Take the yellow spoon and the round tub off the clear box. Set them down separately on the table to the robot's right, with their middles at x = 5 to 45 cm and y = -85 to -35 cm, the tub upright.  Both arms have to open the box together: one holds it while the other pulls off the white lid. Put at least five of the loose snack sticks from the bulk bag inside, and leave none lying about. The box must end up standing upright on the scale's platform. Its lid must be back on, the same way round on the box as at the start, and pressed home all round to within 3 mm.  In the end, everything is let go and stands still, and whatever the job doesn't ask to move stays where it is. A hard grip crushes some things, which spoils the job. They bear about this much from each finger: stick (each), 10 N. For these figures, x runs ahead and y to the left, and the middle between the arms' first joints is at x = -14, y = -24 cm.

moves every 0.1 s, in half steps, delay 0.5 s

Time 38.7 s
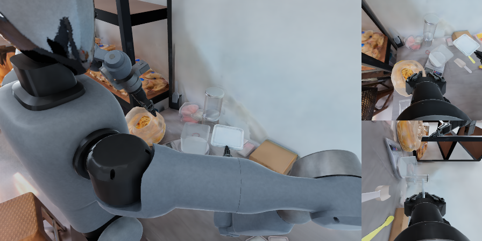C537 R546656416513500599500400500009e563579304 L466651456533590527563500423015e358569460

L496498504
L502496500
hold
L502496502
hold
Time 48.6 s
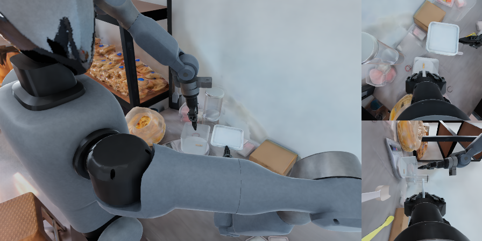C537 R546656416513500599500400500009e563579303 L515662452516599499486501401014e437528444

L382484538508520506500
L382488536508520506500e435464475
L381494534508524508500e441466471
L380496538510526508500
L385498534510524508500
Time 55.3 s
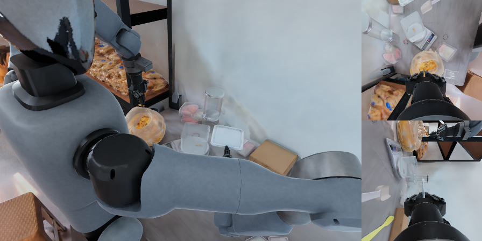C537 R546656416513500599500400500009e563579303 L457648471508599512441514420007e396508435

L622510454492496494500
L622514456494498494500e590524506
L620520456494498494500e590528504
L618524456494498494500
L604536463496498494500
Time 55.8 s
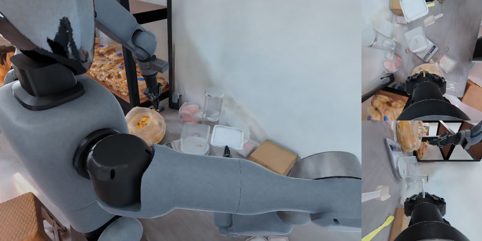C537 R546656416513500599500400500009e563579303 L479648461511599505445511417007e409511438

L595544467496498496500
L567560477
L553570485
L532584492e538570536
L524590495e530576543
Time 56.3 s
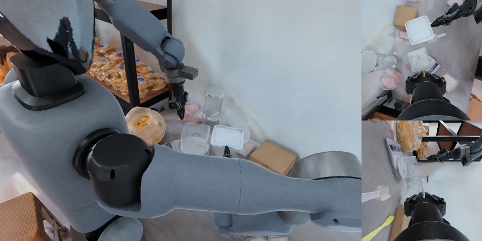C537 R546656416513500599500400500009e563579303 L507654449515599500447508415007e429519440

L516590497
L518586497
L514562499
L508542502e507542520
L508518506500500498509e497524516
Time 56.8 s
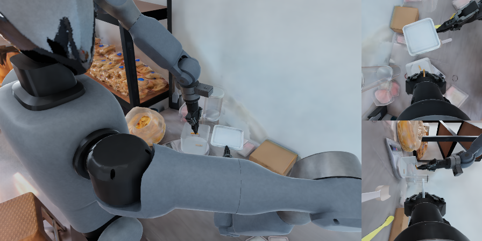C537 R546656416513500599500400500009e563579303 L518672446515599499448507415007e443532444

L506508500498498498509
L504500502500500498507
hold
hold
hold
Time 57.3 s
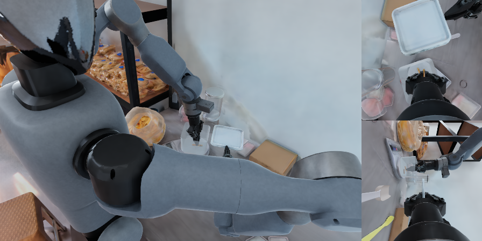C537 R546656416513500599500400500009e563579303 L520686445515599499448507415008e448544448

hold
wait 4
L498486498
L496472498
L492438500
L488414501
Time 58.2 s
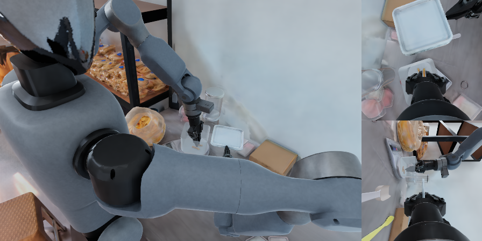C537 R546656416513500599500400500009e563579303 L520686446516599499448507415015e447543449

L486398503
L482396501500498500500
L464408508500492500500
L451420514500488500500
L421444526500480502500
L404458535500474502500e427440474
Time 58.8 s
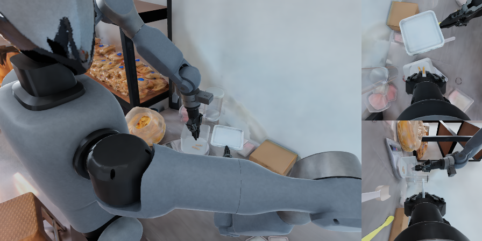C537 R546656416513500599500400500009e563579303 L518671446516599498448507415015e440535447

L386472542500468504500e426442470
L384476548502466504500
L378486546500462502500
L380490544500458502500e427464472
L378494542500454504500e442462461
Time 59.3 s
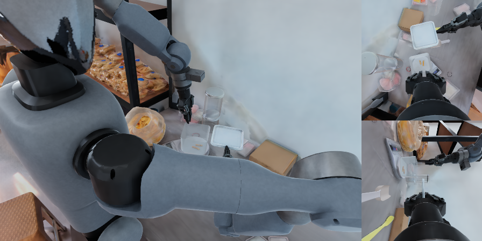C537 R546656416513500599500400500009e563579303 L504653450516599500461506408015e423521445

L380496548500454504500
L384500544498452504500
L388502541500452504500e466474464
L419500530500466502500e498470458
L443500523502478502500
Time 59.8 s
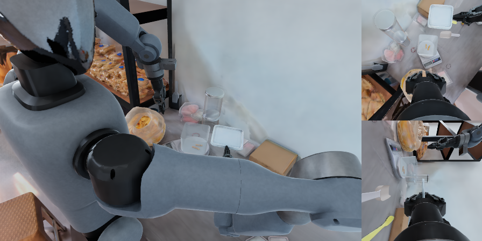C537 R546656416513500599500400500009e563579303 L475649462514599506495507400015e405512439

L476498509500490500500
L492498502e510492490
Le512494489
L498498502
hold
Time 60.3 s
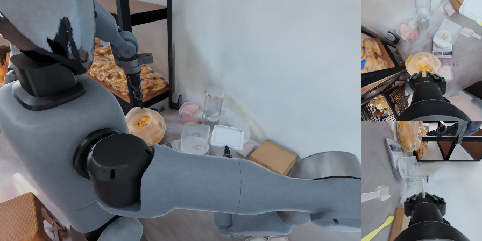C537 R546656416513500599500400500009e563579303 L452650470509599509528507404015e397506433

hold
hold
hold
hold
L502508504
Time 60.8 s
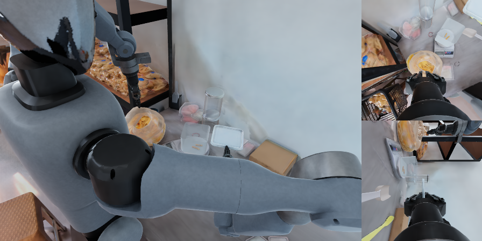C537 R546656416513500599500400500009e563579303 L451650471509599509530506405015e400506432

L504518508
L507544516e561510515
L511562521e573522526
L505572520
L505572518
L507566512
L506560506
L506544502
L504532500
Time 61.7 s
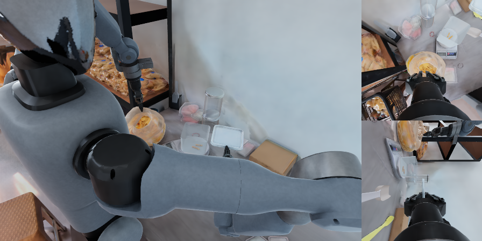C537 R546656416513500599500400500009e563579303 L453660475509599510530507405015e408509436

L504522502
L502518500
L502512500
L502508500
L502504500
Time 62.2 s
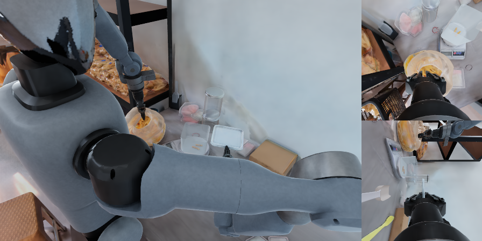C537 R546656416513500599500400500009e563579303 L454673477509599510530507405015e415517444

hold
L502502498500500500493
L502502498500500500493
L500502498500500500495
hold
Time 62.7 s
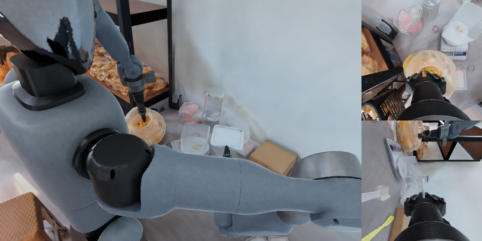C537 R546656416513500599500400500009e563579303 L454675477509599509530506405015e416519446

hold
hold
hold
hold
hold
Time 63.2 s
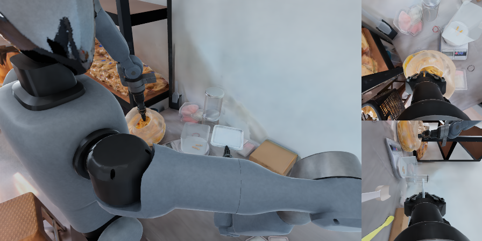C537 R546656416513500599500400500009e563579303 L455675477509599510530507405007e416519445

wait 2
L500498500
L500496500
L500488496
L502478494
L503466488
L505460484
L503442482
L501424484
L498410492
L494406494
L494428498
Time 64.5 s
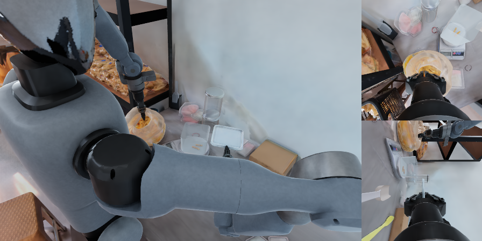C537 R546656416513500599500400500009e563579303 L455670474509599510530507405007e413515441

L496452500
L494478500e507486474
L498490504e513490481
L498496504
L500496502
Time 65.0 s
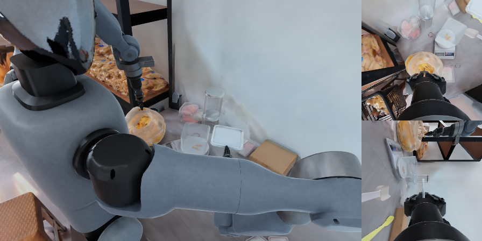C537 R546656416513500599500400500009e563579303 L454651471509599509530506405007e406505431

hold
hold
hold
hold
hold
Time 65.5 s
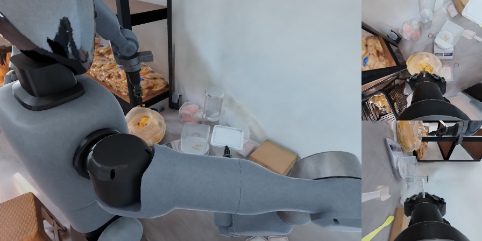C537 R546656416513500599500400500009e563579303 L454648471509599510530507405007e407503426

hold
L516500495500504500500
L534500490500508500500
L573502474498518498500
L600502463496524496500
L620504458496526496500
L622506458498526496500
L624512456498526496500e557532527
L622514458498524496500e556538533
L624520460496522496500
L626524460498520496500
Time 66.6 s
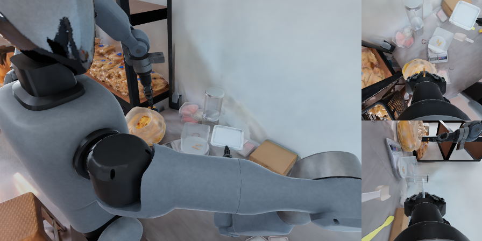C537 R546656416513500599500400500009e563579303 L472648465512599506515504401007e415505428

L612534463498516498500
L600542465498514498500e560560533
L575560476498510498500e546568546
L555572485498506498500
L532584494
